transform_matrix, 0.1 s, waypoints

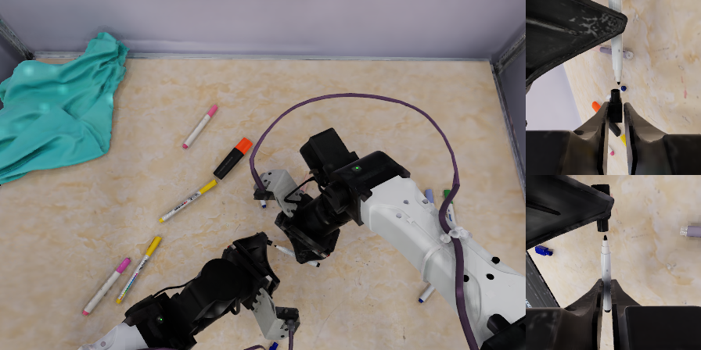R 270 -79 81, -22 51 -83, 82 -37 -44, 8. L 286 -10 82, 51 -66 -54, -52 26 -81, 13. Camera 163 -17 747, 36 1 -93, 1 -100 -1
right matrix: 0.528 0.821 -0.216 0.270 0.779 -0.367 0.509 -0.079 0.339 -0.437 -0.833 0.081; gripper: 0.008
left matrix: -0.681 -0.524 0.512 0.286 -0.701 0.261 -0.664 -0.010 0.214 -0.811 -0.544 0.082; gripper: 0.013

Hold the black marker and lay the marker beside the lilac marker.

right matrix: 0.528 0.822 -0.211 0.265 0.778 -0.370 0.508 -0.089 0.340 -0.433 -0.835 0.080; gripper: 0.000
left matrix: -0.687 -0.528 0.500 0.290 -0.693 0.266 -0.671 0.002 0.221 -0.807 -0.548 0.080; gripper: 0.000
